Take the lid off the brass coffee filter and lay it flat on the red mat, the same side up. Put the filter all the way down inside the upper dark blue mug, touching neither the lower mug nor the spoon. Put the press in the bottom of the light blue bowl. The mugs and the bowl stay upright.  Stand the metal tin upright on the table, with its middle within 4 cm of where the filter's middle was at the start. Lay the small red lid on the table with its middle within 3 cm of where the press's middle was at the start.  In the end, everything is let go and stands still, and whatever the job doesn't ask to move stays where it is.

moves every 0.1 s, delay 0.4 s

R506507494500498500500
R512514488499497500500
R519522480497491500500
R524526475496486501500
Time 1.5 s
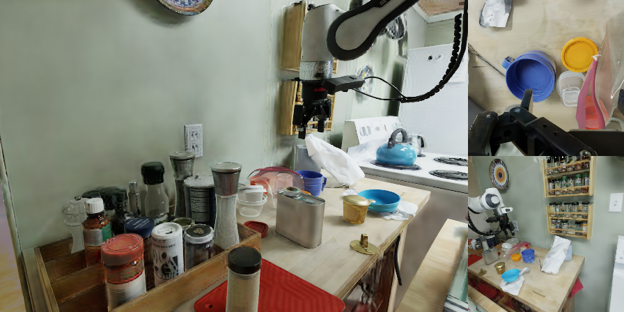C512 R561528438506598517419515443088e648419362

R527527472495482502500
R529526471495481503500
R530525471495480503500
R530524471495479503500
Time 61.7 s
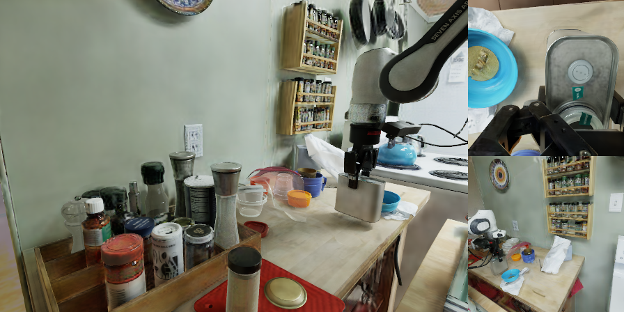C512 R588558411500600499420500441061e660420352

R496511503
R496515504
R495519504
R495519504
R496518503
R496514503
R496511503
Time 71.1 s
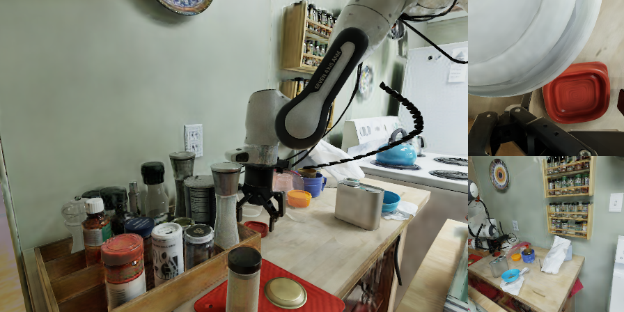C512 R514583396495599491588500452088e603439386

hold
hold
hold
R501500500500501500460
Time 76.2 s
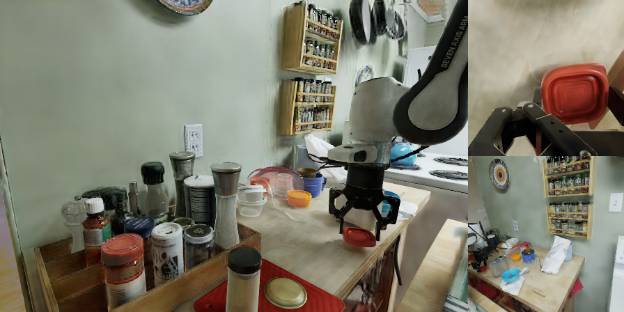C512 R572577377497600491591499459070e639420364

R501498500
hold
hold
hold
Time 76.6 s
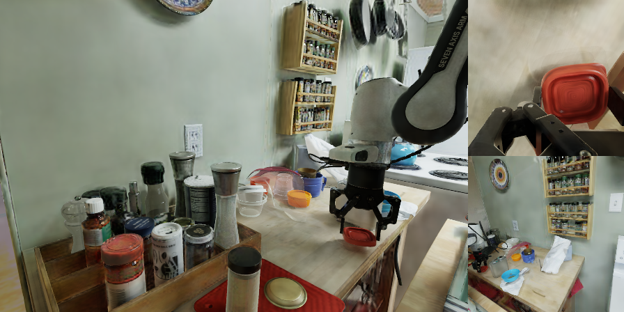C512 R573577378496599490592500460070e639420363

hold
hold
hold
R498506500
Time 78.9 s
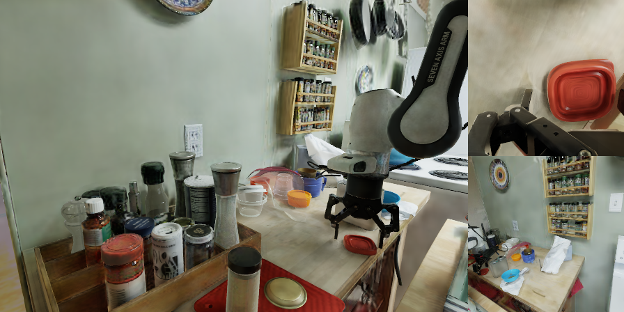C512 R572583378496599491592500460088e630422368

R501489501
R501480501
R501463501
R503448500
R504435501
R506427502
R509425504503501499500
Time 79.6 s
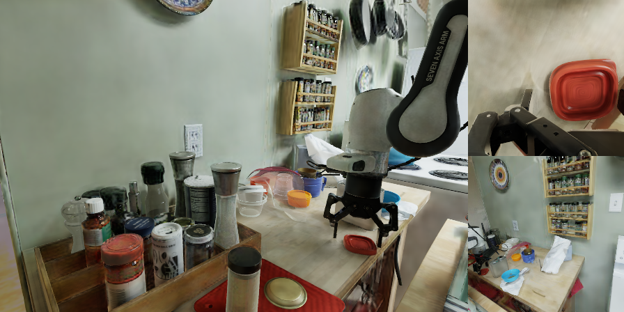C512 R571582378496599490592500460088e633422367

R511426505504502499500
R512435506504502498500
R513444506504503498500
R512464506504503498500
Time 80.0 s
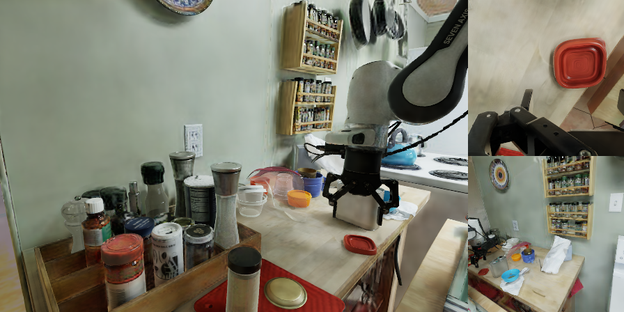C512 R569566377495599488592500461088e650420358

R512480507503503497500
R512492507503503496500
R511498507502503496500
R510500507502503496500
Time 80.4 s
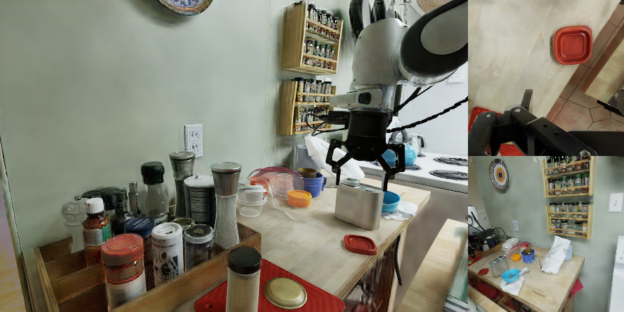C512 R569548376494599488592501462088e669423348

R510500506502502496500
R508500505502502497500
R505499503
R502498501
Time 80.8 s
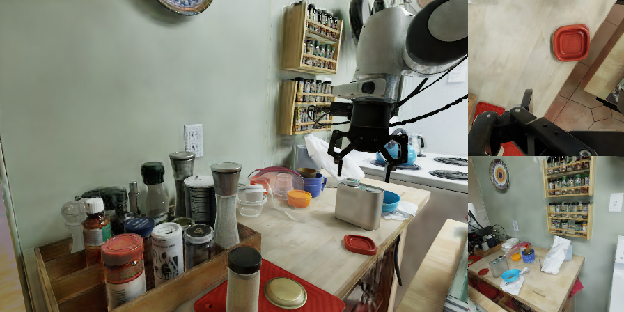C512 R570545377493599489592502461088e674424346

hold
hold
hold
hold
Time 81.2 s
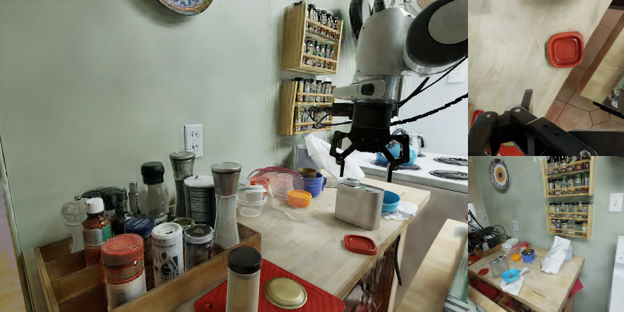C512 R572545378496599491592500460088e674424346

hold
hold
hold
hold
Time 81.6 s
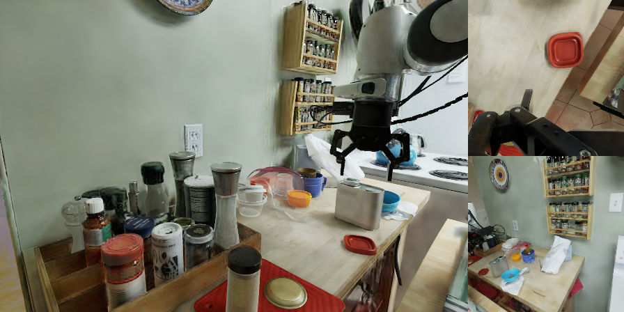C512 R572544378496600491591500459088e675425345

hold
hold
hold
hold
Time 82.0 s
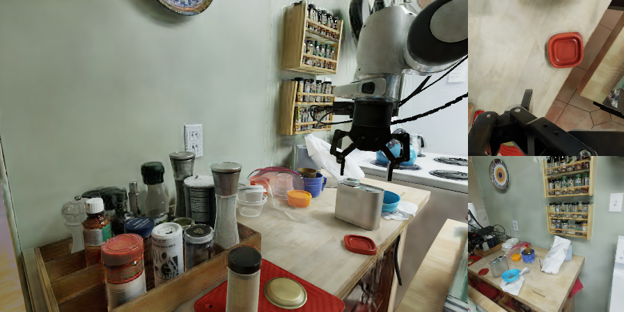C512 R572544378496600491591500459088e675425345

hold
hold
hold
hold
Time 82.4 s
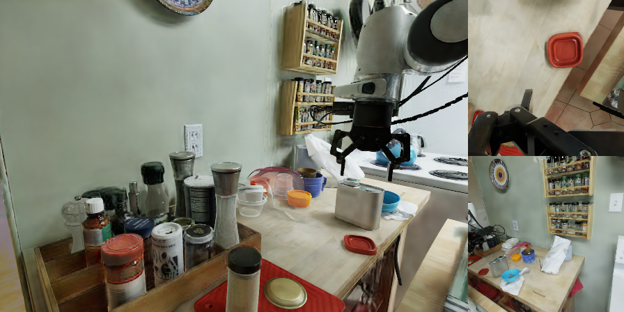C512 R572544378496600491591500460088e675425345

done
